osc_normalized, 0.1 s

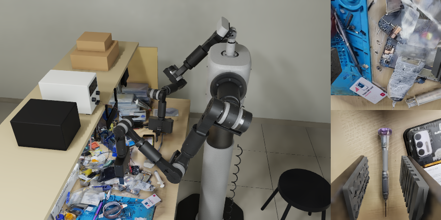R 359 72 65, 4 25 -97, 99 -15 0, 27. L 482 439 118, -1 2 -100, 0 -100 -2, 80. Camera 111 1552 1314, 12 -82 -56, -99 -14 0

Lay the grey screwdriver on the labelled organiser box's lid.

[-0.002, -0.004, -0.040, 0.000, 0.000, 0.000, 0.29, 0.000, 0.000, 0.000, 0.000, 0.000, 0.000, -1.00]
